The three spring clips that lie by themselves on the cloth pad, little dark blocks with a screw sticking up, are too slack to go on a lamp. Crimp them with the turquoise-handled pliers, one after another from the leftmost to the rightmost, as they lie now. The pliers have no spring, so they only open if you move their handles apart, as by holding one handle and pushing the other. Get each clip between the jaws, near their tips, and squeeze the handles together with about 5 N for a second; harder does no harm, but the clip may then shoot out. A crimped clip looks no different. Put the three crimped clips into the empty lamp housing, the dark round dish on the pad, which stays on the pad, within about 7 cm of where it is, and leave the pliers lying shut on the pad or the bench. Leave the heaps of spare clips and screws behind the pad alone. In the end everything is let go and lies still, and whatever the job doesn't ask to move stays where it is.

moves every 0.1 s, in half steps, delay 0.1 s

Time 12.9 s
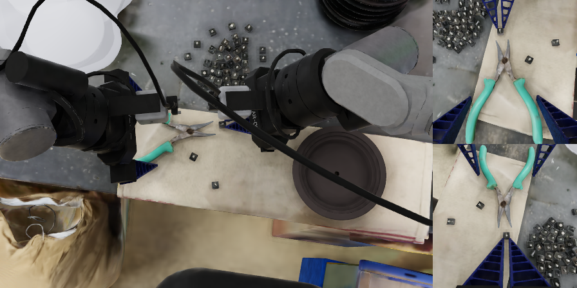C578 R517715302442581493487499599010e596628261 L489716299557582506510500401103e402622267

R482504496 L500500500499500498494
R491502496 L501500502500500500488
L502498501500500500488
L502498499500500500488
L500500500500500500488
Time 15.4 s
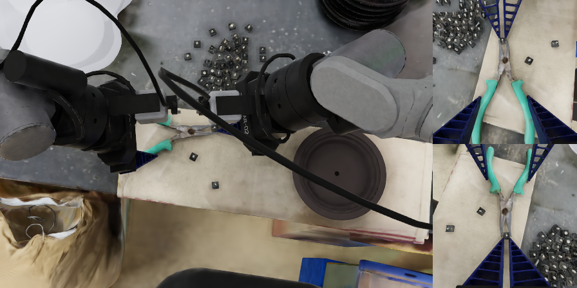C578 R515716301443582493487499599010e595628262 L489716299558582506510500401075e402622267

R515494502 L500488500500500500505
R530488502 L502474499
R544468493 L506466500
R551452480 L506468500
R572454468 L492480500500502500460
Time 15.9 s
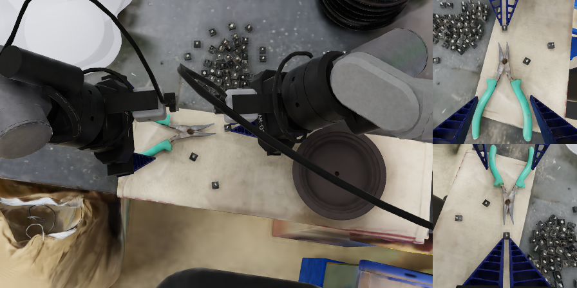C578 R521711300442581493487499599010e600626258 L489712298557582506511500401083e401620266

R593464459 L477492500500502500460
R603484446498506499491 L471498499500502500460
R601496438498512499491 L472500497499502498478
R599506430498512499491 L485510500501500498491
R596508433498514501491 L496520501
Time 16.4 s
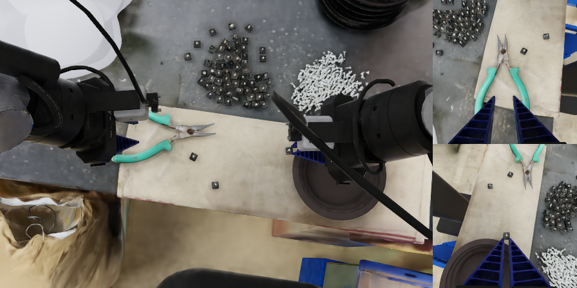C578 R545704288442582496492499600010e615620239 L483711298557582505508500400029e398620262

R573508447498512501491 L504524499
R552506461498508499491 L504524499
R523504479 L504514501
R508504492 L502504501
R503504497 L502498501
